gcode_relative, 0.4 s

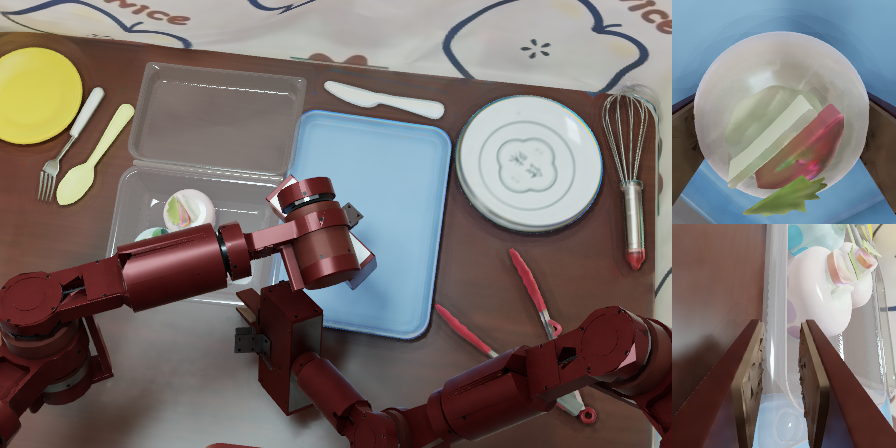R 376 120 43, 57 61 -55, 68 1 73, 13. L 461 25 32, 8 -7 -99, -63 -78 0, 59. Camera 146 -19 1167, 30 3 -95, 11 -99 0

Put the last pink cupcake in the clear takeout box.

T1 G91 G1 X0.0 Y0.0 Z0.0 A0.0 B0.0 C0.0 S2.7
T2 G91 G1 X2.9 Y11.5 Z54.5 A0.0 B0.0 C0.0 S48.0
